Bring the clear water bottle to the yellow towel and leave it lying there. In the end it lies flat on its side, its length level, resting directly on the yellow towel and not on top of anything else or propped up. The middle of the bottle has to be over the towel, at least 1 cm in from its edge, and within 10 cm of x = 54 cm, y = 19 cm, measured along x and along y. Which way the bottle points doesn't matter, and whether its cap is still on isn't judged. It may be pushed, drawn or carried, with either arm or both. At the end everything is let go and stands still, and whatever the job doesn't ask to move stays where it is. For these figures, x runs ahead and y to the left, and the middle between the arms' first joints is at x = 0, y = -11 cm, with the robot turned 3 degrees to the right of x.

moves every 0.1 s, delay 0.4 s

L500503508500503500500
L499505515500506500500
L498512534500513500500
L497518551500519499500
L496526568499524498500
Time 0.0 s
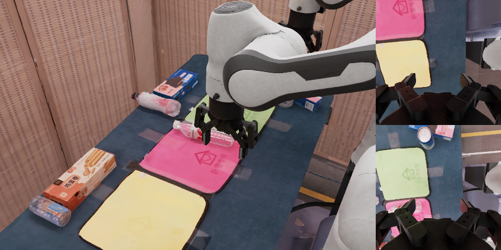C538 R588642517499600500585501447085e690559455 L527644409501600499584499446085e627559348

L495532580499527497500
L494535586499529496500
L493537588499530496500
L492537588499530495500
L492537587500530496500
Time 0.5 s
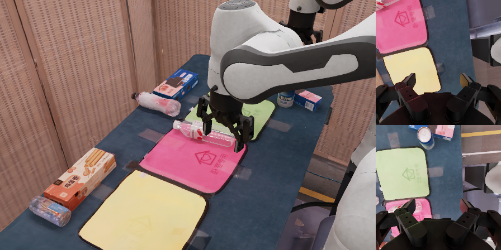C538 R588642517499600500585501447085e690559455 L526647424497600499571502429085e618556352

L492537586500530496500
L493538586500530496500
L493539585499530497500
L492541584499530498500
L491543583499531499500
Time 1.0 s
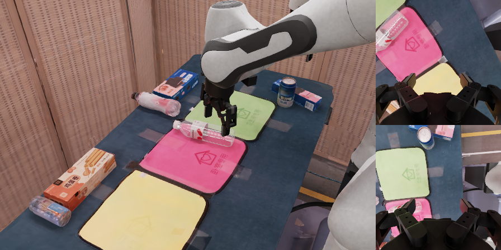C538 R588642517499600500585501447085e690559455 L524658451497600499542501409085e599551367

L489545581499531499500
L489547578499530500500
L489549576499529500500
L490547566499526500500
L491544557499523500500
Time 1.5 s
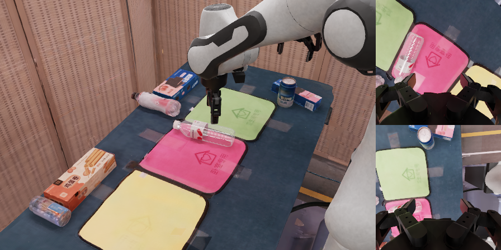C538 R588642517499600500585501447085e690559455 L523670480500600501506501400085e581555388

L492536543499518500500
L492528532500514501500
L494517520500509501500
L495509512500506501500
L497504507500504501500
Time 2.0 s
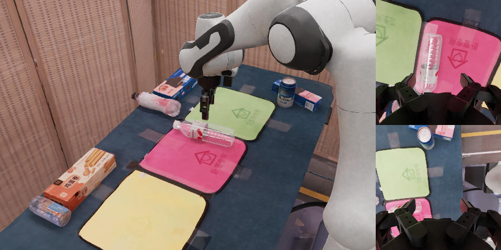C538 R588642517499600500585501447085e690559455 L521686504501600500472500404085e567567407

L498503504500503501500
L498504503
L499504503
L499504503
L499504503
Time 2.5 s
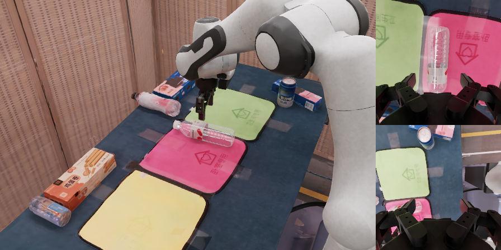C538 R588642517499600500585501447085e690559455 L520690508501600500467501406085e564572412

L499503502
L499502501
hold
hold
hold
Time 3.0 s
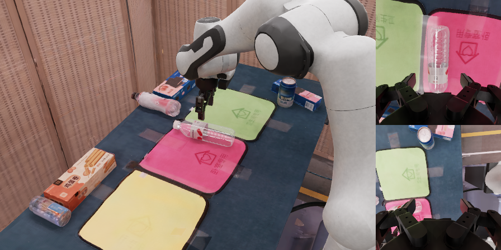C538 R588642517499600500585501447085e690559455 L520690509500600500465500406085e563573412

hold
L500507499
L501515499
L502530499
L502542499
L502541499
L502545498
L500545498
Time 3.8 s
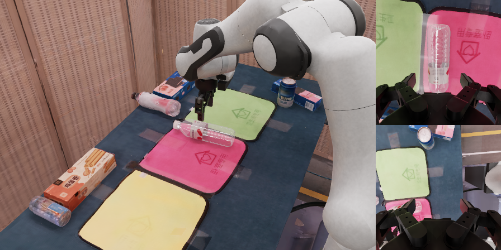C538 R588642517499600500585501447085e690559455 L520693509500600500464500407085e562575414

L499537498
L498531498
L497519499499498502460
L496510500499498502460
L496504501499498502460
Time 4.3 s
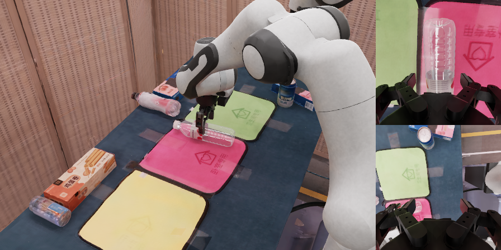C538 R588642517499600500585501447085e690559455 L521708509501600500462501407085e559580418

L496501501500497502460
L497501500500497502460
L498502499499498502460
L498495498499498502460
L498487498499498502460
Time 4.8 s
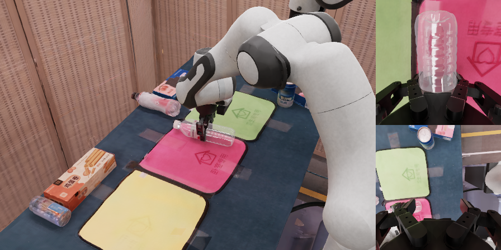C538 R588642517499600500585501447085e690559455 L521715509502600500462501408046e557584420

L498473498499497502490
L499460497499498502490
L501457495498498501490
L503459493498498501490
L505470492498497500490
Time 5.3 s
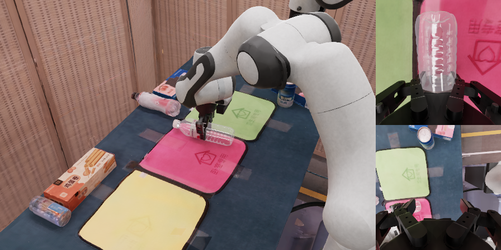C538 R588642517499600500585501447085e690559455 L520714510501600501462501408046e557584420

L506482491499497500490
L506491491499497499490
L507495490498497499490
L507496490498497499490
L507495490498497499490
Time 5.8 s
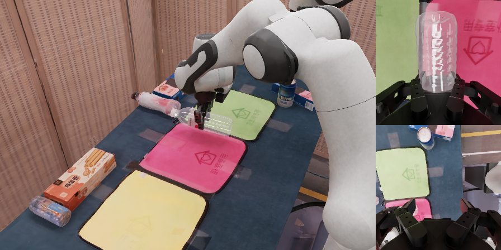C538 R588642517499600500585501447085e690559455 L518703511499600501462501408046e559580417

L506495492499497499490
L505494494
L504494496
L503496498
L502499499
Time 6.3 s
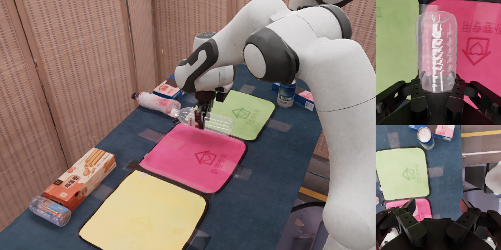C538 R588642517499600500585501447085e690559455 L519703510499600500463500407046e560579417

hold
L500502501
L499502502
L498502502
L498502502
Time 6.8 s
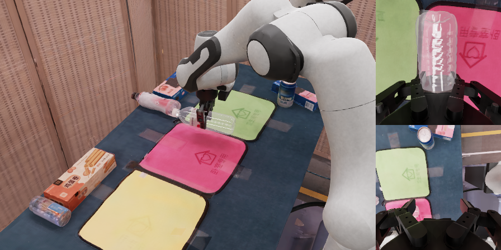C538 R588642517499600500585501447085e690559455 L520701509500600500464500407046e561577415

L498502502
L498501502
L499501503
L499501503
L495500496
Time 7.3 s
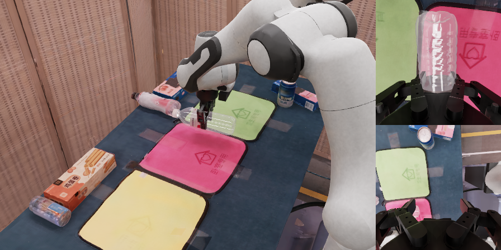C538 R588642517499600500585501447085e690559455 L520701508500600499464500407046e561577415

L492499489
L483498471
L477495455
L470493436
L466489424
L465488417
L467488416
L469490417
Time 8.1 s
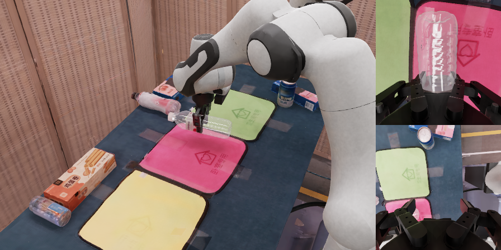C538 R588642517499600500585501447085e690559455 L516702503500600499465499406046e560575413

L471492419
L472494421
L472495422
L471496423
L471497423
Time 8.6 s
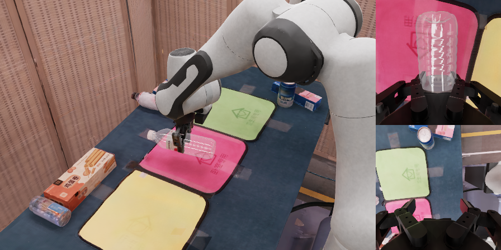C538 R588642517499600500585501447085e690559455 L500700474500600499466499406046e559568400

L471502425
L471507426
L476517437
L481526448
L489532469
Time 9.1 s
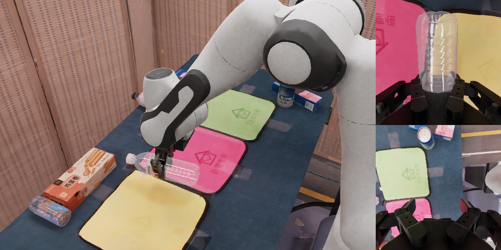C538 R588642517499600500585501447085e690559455 L487700445500600499466499406046e558563390

L495537486501503500490
L499534498501503499490
L500530502501503499490
L499520503501503500490
L497512503501503500490
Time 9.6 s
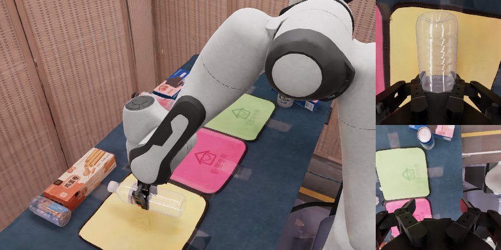C538 R588642517499600500585501447085e690559455 L478706422500600499467499406046e554564384

L496506503501503501490
L495504503500503501490
L495504503500503501490
L496504502500503500490
L497504502500503500490
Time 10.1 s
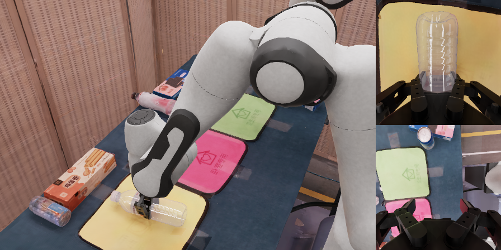C538 R588642517499600500585501447085e690559455 L479713422501600500467500406046e550567385

L497504502
L498504501
L499502501
hold
hold
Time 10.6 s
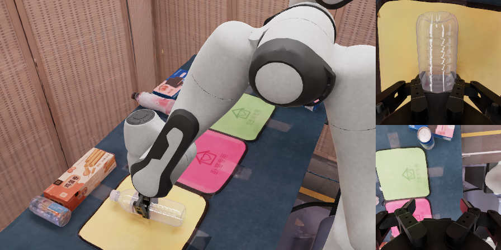C538 R588642517499600500585501447085e690559455 L478713422500600500465500406046e549568385

L500498498
L500499498
hold
hold
hold
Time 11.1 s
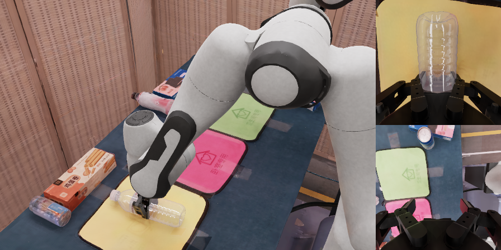C538 R588642517499600500585501447085e690559455 L478714423500600500464500407046e548568386

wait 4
L501498500500500500539
L501497500500500500539
L501497500500500500539
L501496500500500500533
L501488500500500500521
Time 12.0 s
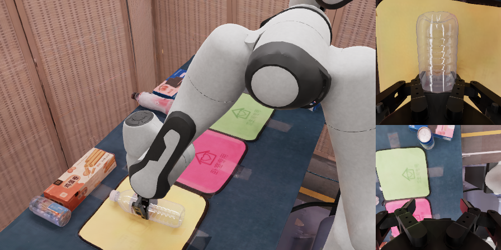C538 R588642517499600500585501447085e690559455 L478714423500600500464500407046e548568385

L501480499500500500510
L501463499
L503448498
L504440497
L506438497
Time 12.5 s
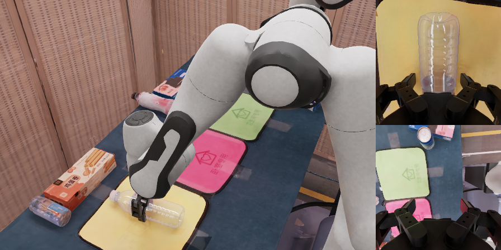C538 R588642517499600500585501447085e690559455 L477713423500600500464500407085e550567385

L507449497
L509461498
L510478499
L511490500502500497500
L511497500502500497500
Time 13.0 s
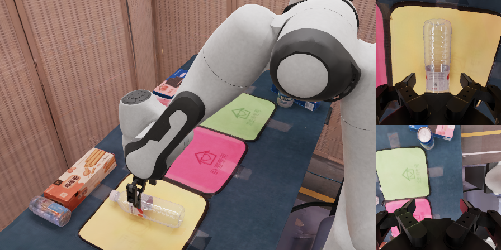C538 R588642517499600500585501447085e690559455 L475696423498600499464498407085e557562382

L511499500502500497500
L511499500502499497500
L510498501502499497500
L508497500502500497500
L506496500
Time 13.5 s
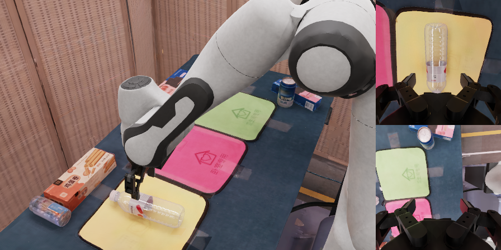C538 R588642517499600500585501447085e690559455 L475691422497600498464497407085e562559380

L504496499
L502497499
hold
hold
hold
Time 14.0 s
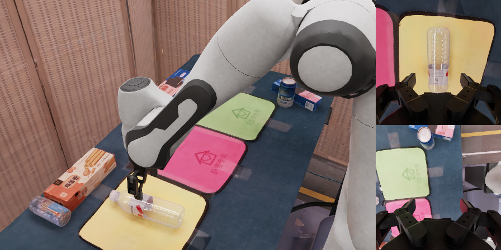C538 R588642517499600500585501447085e690559455 L478691423500600500464500407085e562559380

hold
hold
hold
hold
hold
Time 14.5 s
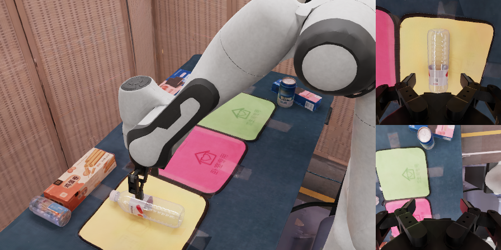C538 R588642517499600500585501447085e690559455 L478690422500600500464500407085e563558380

hold
hold
hold
hold
hold
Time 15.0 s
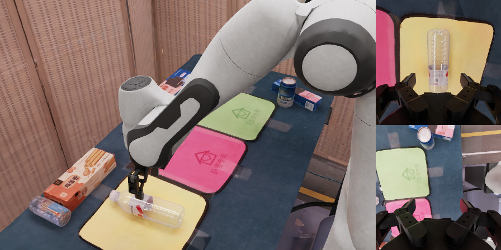C538 R588642517499600500585501447085e690559455 L478690422500600500464500407085e563558380

hold
hold
hold
hold
hold
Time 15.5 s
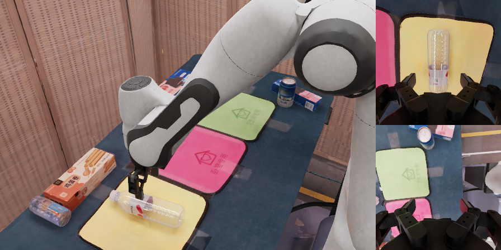C538 R588642517499600500585501447085e690559455 L478690422500600500464500407085e563558380

done
